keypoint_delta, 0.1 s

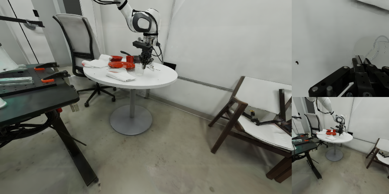R 3 188 752, -10 99 5, -82 -12 56, 4. Camera 257, 6 52 85, 99 -11 0

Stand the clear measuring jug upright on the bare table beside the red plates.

R502503501496499506503500500
